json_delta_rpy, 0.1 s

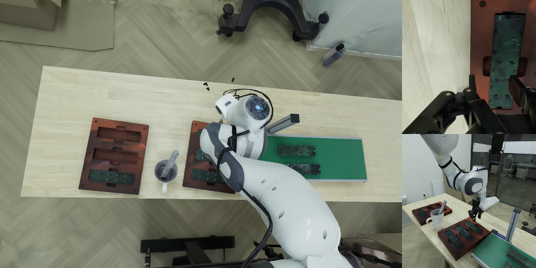R 664 -48 91, 6 2 -100, -98 16 -6, 46. Camera 454 204 1004, 20 -18 -96, -3 -98 18

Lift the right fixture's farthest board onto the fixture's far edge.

{"arm": {"position": {"x": -0.1, "y": 0.2, "z": -1.7}}}
